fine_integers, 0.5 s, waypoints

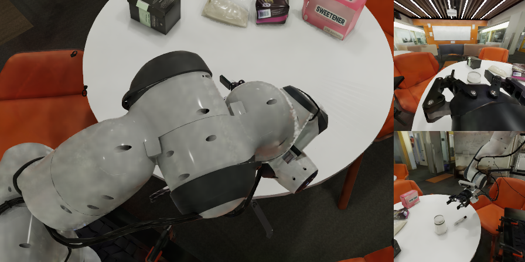R 519 -2 174, 32 94 -10, 95 -32 -1, 87. Camera -85 -378 1162, 42 28 -86, 56 -83 0
51873,-214,17388,-15354,-10940,-13765,8743

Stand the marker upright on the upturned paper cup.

48645,-9600,19484,-15360,-10938,-13837,8820
